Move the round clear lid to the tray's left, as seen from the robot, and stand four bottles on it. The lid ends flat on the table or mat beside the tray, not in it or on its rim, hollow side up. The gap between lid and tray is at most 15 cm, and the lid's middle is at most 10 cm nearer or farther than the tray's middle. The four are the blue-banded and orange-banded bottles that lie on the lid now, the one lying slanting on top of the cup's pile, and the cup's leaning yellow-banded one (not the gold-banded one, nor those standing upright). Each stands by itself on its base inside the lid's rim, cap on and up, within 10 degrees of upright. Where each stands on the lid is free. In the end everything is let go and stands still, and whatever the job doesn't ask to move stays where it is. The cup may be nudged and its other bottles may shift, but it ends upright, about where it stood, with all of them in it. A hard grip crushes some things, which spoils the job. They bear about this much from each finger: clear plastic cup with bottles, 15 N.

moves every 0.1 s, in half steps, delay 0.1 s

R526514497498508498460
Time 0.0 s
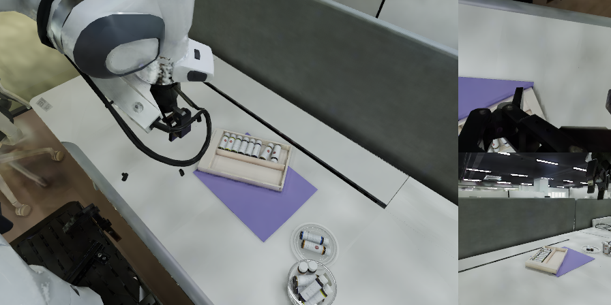C553 R462621355479597512425476562083e397533259

R551528491498516498460
R585546486495526497460
R611562483493534495460
R628572479489540494469
R639580479489544494478
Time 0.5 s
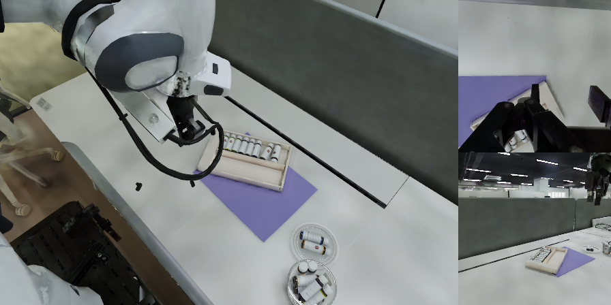C553 R472627353481597514433477570048e400532264

R645580480487544495487
R650578483487544495500
R654574484487544495500
R656574486487546497500
R656576486487546497500
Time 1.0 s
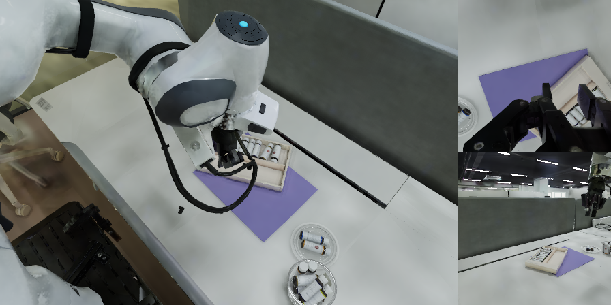C553 R496642349488598513454483587030e413531276

R658576485487546497500
R658578485487546495500
R658578485487546495500
R656578486487544497500
R656578486487544497500
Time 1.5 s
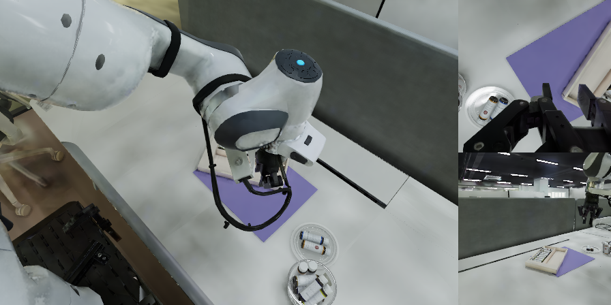C553 R522656344494599510481489598030e431535290

R651574489487542497500
R643570491489540496500
R634564495491538496500
R625560494491536498500
R618554496493534497500
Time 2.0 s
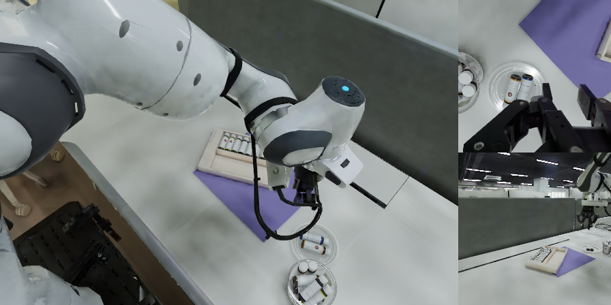C553 R544669340498600504505496600030e448544301

R612552497495532497500
R600552498496528499500
R589554498496526499500
R574560501496520501500
R560564502498516500500
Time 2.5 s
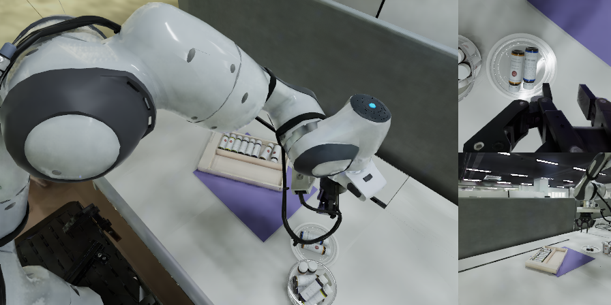C553 R560679338500600501522499598030e460555308

R544564505498512500500
R534562505500510500500
R528554506502508500500
R524546507
R522536506
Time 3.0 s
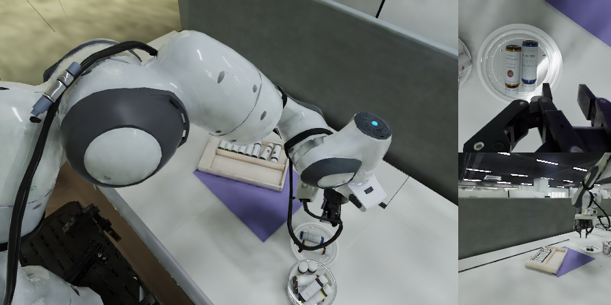C553 R564690338499600499527502596030e466563311

R520530508
R518518508
R517510511
R517504511
R517500511
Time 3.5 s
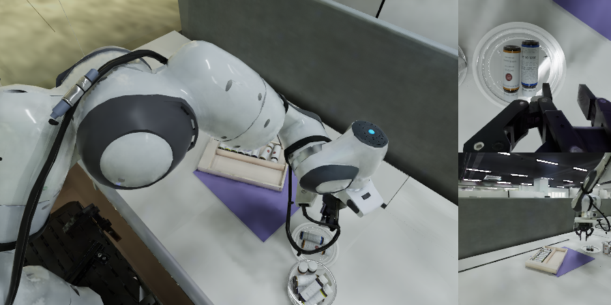C553 R565695337499600498527502596030e468566312

R516500509
R514502507
R509504504
R505504503
hold
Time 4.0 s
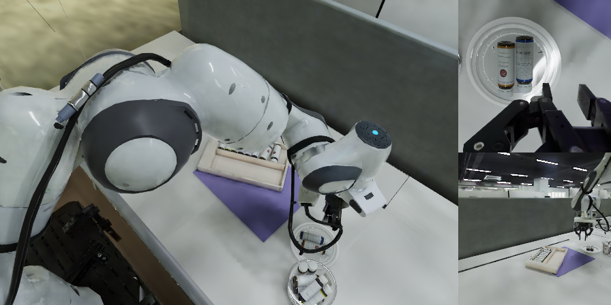C553 R567695338499600500529500596030e469567312

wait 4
R498498498
R498498498
R498498498
R498498498
R498498498
R498498498
R498498498
hold
hold
R498498498
hold
R498498498
R490510500
R482522502498504500500
R482532502
R486542503
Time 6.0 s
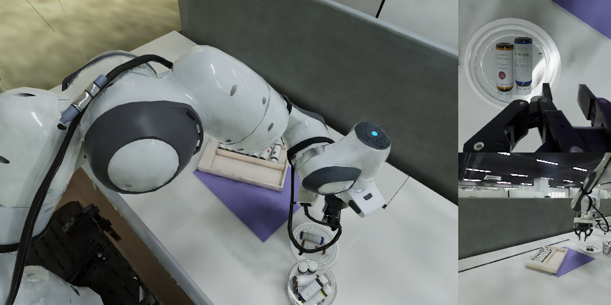C553 R566696339499600500530500596030e469568312

R492546502
R496550503
R498550502
R501546504
R503538505
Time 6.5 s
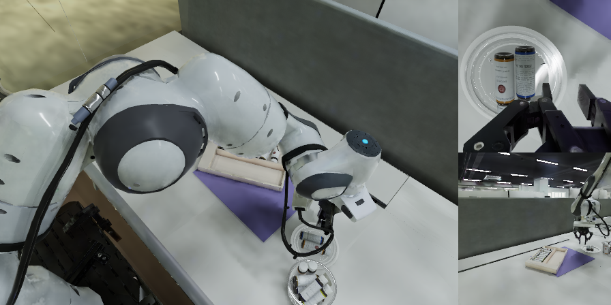C553 R564703338499600499530501595030e470570313

R503532505
R506528507
R508524507
R506524507
R505526505
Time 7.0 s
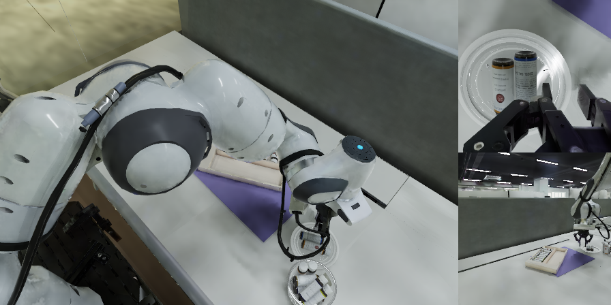C553 R564707338499600499531502595030e471573314

R503524505
R505520505
R505516505
R505512505
R506512507
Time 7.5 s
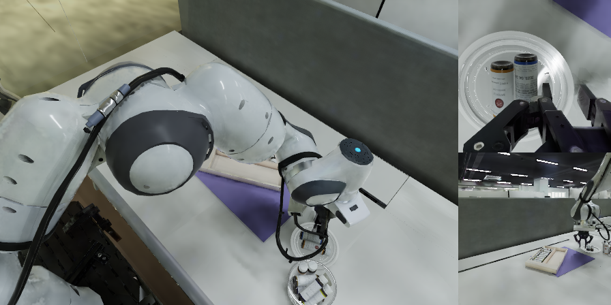C553 R564709338499600499531502595030e472574314

R506512507
R505510505
R507508503
R506504501
R506500501
R504500499
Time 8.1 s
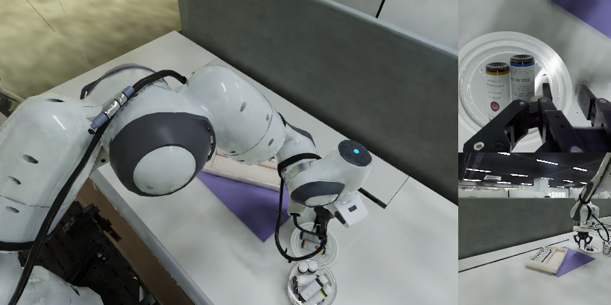C553 R564710339499600499531501595030e472575315

hold
hold
hold
hold
hold
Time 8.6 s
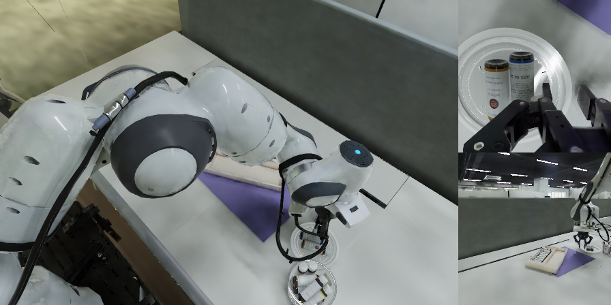C553 R565710339500600500531501595030e472575314

R498498500500500500470
R498498500500500500470
R498498500500500500473
R498498500500500500483
R498498500500500500492
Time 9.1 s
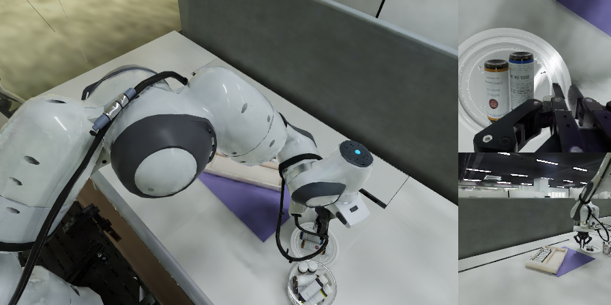C553 R564710339500600500530501595006e472575314

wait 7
R498488498492500502497
R498476498487500505497
R498450498485500505497
R499428496486500503497
R497410496488500502497
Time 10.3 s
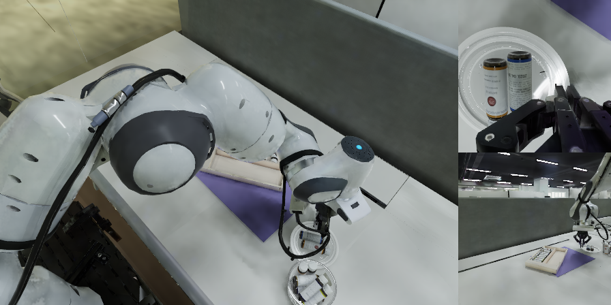C553 R564708340498600498529503596003e471574315

R492398493490500502497
R478406501492488502497
R463418510492478502497
R444444518492466502497
R431466523495458503497
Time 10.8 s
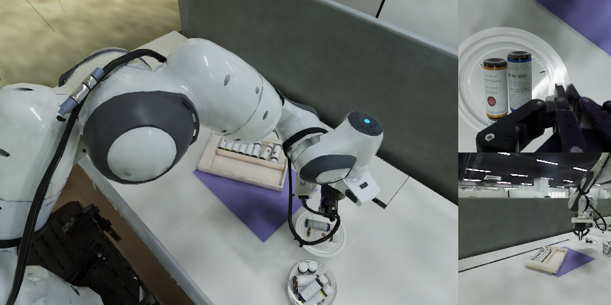C553 R564694343499600496521504598003e467568315

R426480528495452503497
R428486527496450501497
R434488528498450498497
R436486528498448498497
R438484527498448498497
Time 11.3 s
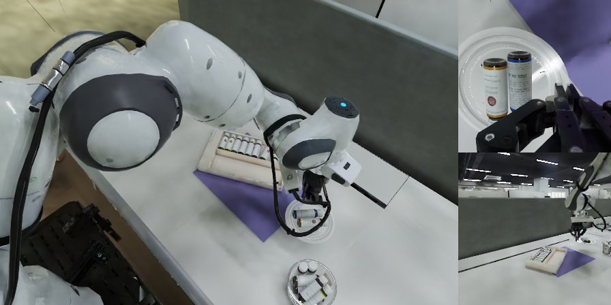C553 R553693351498600496492504600003e462562315

R439484529498448498497
R441484531499448496497
R441484531499448496497
R441484529499448496497
R441484529499448496497
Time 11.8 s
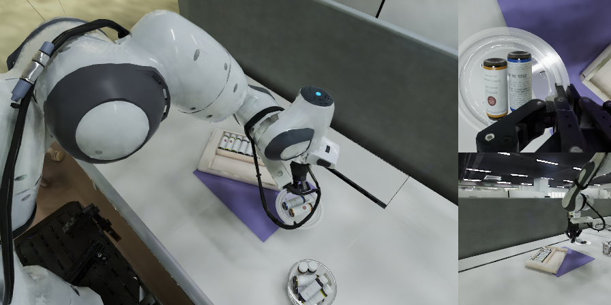C553 R543693360499600497460503592003e459559315

R441484529499448496497
R443486530499448496497
R443486530499448496497
R445486530499448496497
R445486530499448496497
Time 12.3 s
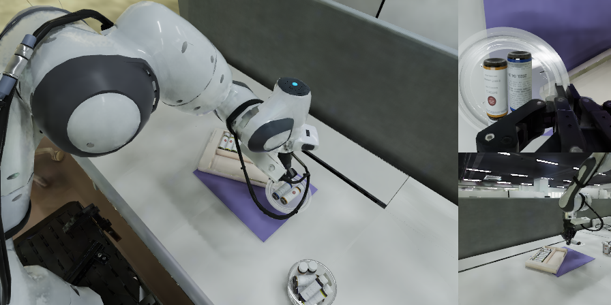C553 R532693369499600498433501574003e455556315

R445486530499448494497
R445486530499448494497
R445486532499448494497
R445486532499448494497
R447486531499448494497
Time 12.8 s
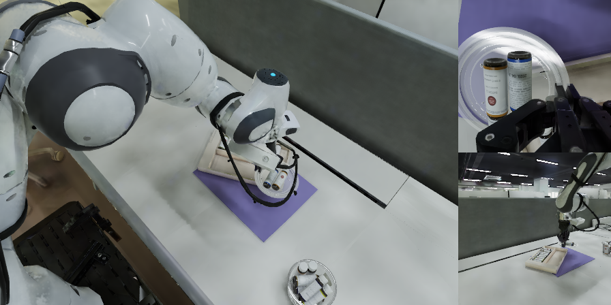C553 R522693378500600499412500548003e453555316

R449486531499448494497
R449486531499448494497
R449486531501448494497
R450488533501448494497
R450488533501448494497
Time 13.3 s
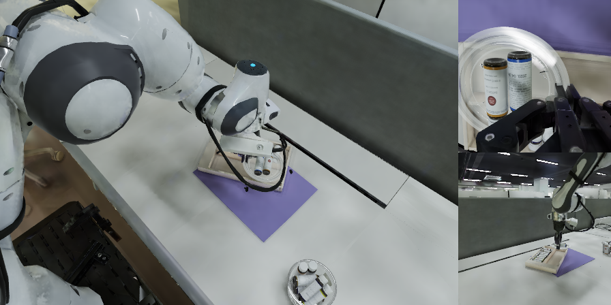C553 R512692387500600500402500518003e451554317

R450488533499448494497
R450488533501448494497
R450488533501448494497
R452488533501448494497
R452488535501448494497
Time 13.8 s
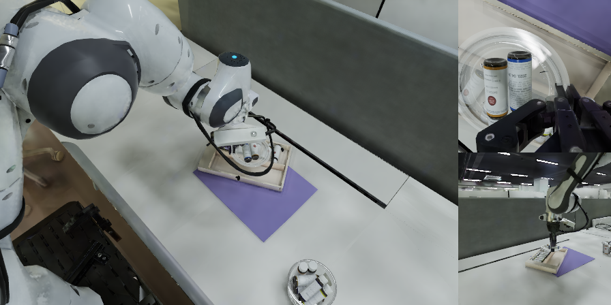C553 R501692395500600502401500485003e449553318

R452490535501448494497
R452492536500448492497
R453492538500448492497
R453494538501448494497
R453496540501448494497
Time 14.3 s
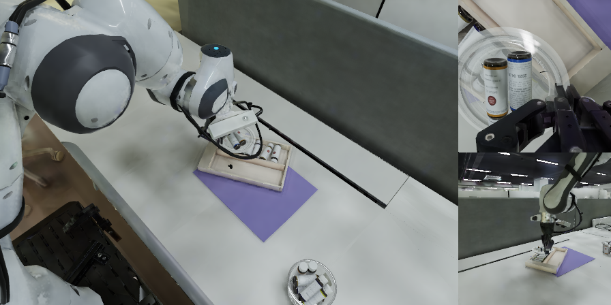C553 R491691403500600503411501454003e447553320

R458498542501448494497
R458500543501448494497
R459502547501448494497
R459502549501448494497
R460504553501448494497
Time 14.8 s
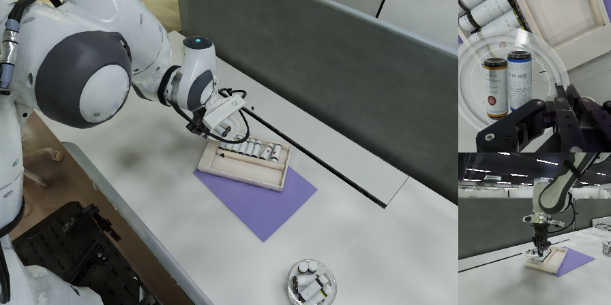C553 R480690411500600504431503428003e446553321

R460504555501448496497
R460506555501448496497
R460506555501448496497
R460506553501448494497
R460506553499450494497
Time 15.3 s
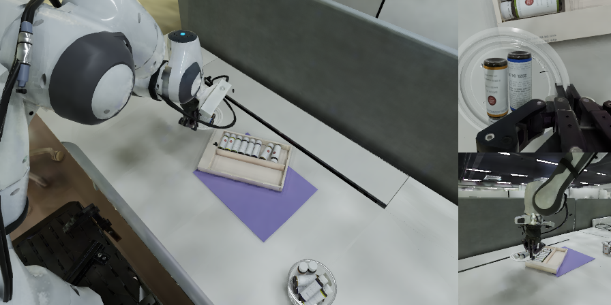C553 R470690419500600507458506410003e445555324

R460506551499452494497
R463516549499454494497
R465528548499456494497
R477548537497464496497
R486562531497474496497
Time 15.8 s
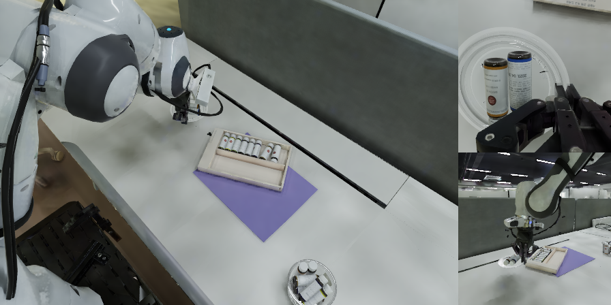C553 R461692427499600508486508401003e445559327

R497570523497484496497
R506574517499490496497
R510568518499494496497
R514562518501496496497
R512548518499498494497
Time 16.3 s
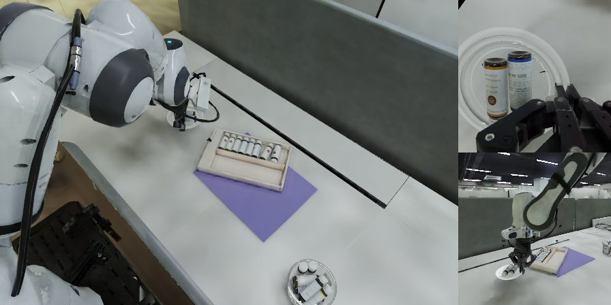C553 R458703428498600506494505400003e448566332

R512538518495498495497
R512530518492498493497
R512528516489498494497
R513522512489498494497
R512516510492498493497
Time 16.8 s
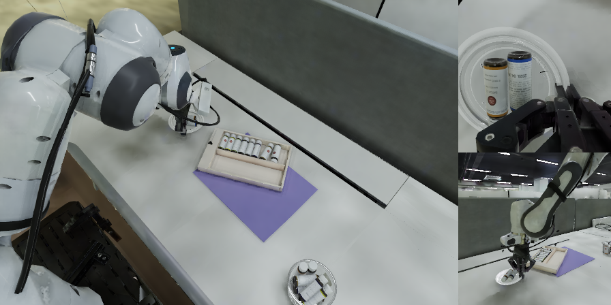C553 R459708429497600503494503400003e449570336

R511516506494498493497
R511516502495498495497
R510514500495498495497
R510514500495498495497
R508514500495498495497
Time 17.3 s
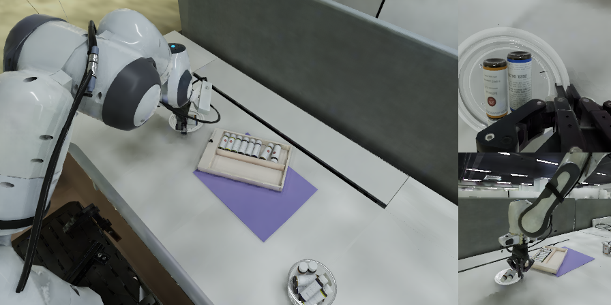C553 R459709430498600502494502400003e448572337

R506514499
R504512499
R502508498
R502504498
hold
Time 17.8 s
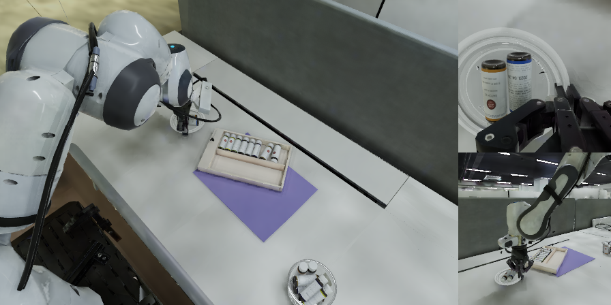C553 R460710431500600500496500400004e448573338

hold
hold
R500500498500502500527
R500500498500502500527
R500500498500502500525
R498500502502502500516
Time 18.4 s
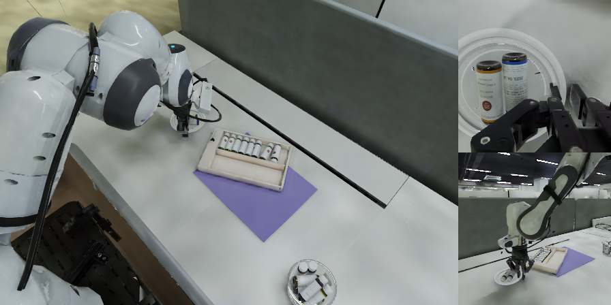C553 R460710430500600499496499400018e448573338

R496500503502502500508
R495498503
R495498503
R496498503
R496498503
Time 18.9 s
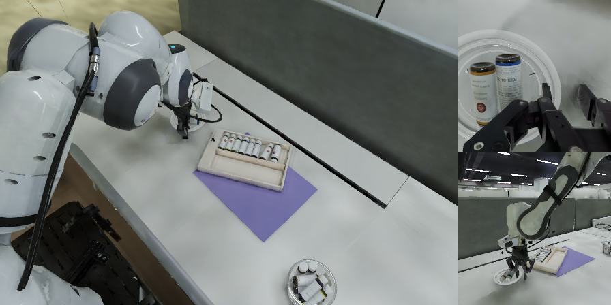C553 R460711430500600499495499400030e448573338

R496498503
R496498503
R496498503
R496484503
R498470500
R500456498
R502440498
